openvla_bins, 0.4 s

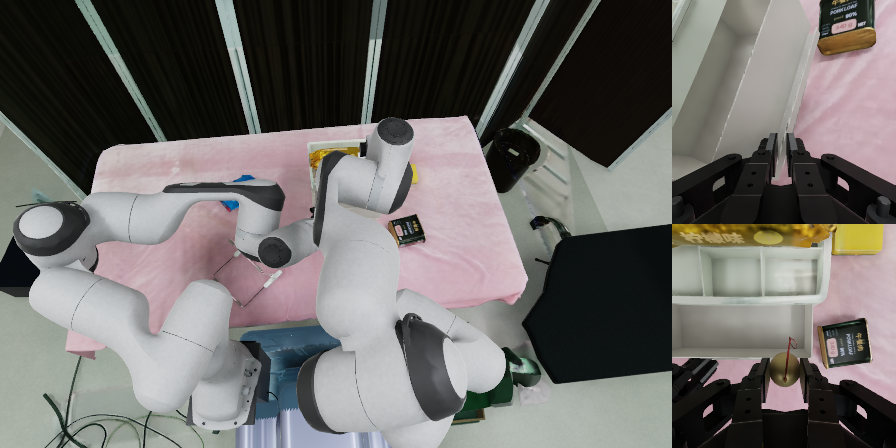R 103 -72 1050, -2 31 95, 100 -7 5, 26. L -13 0 1127, 36 -18 92, 34 94 5, 10. Camera 1145, 1 -47 -88

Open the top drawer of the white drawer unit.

117 126 129 128 128 128 0 130 149 117 128 128 128 29
